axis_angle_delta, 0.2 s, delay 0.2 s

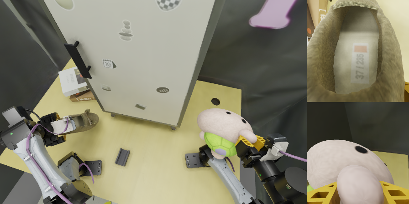R 1 -362 347, 97 7 -23, 4 -99 -13, 35. L 145 349 207, 48 -7 -87, -85 -25 -45, 73. Camera -153 -39 889, 50 -3 -86, -7 -100 0

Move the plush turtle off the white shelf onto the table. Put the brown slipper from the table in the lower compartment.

right position: -0.7 -0.8 1.7; rotation: 0.37 -0.33 0.87 19.3; gripper: 0.0
left position: -0.7 0.7 0.8; rotation: 0.94 0.25 0.22 3.9; gripper: 3.2
